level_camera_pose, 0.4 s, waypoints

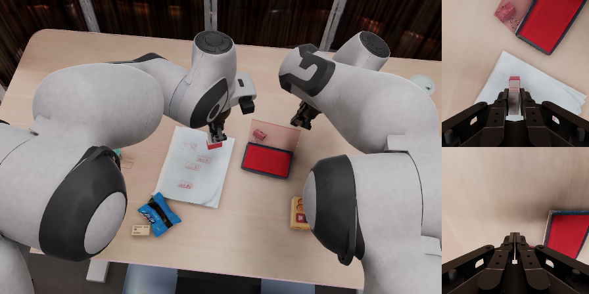R 197 923 591, -30 95 8, -27 0 -96, 1. L -15 903 539, -1 100 0, 26 1 -96, 15. Camera 995, 0 87 48, 100 0 0
R549731398470595508473500404001 L496726385499600500526501404015

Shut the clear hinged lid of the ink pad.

R539727394470595508473500404000 L486731386500600500526500404000
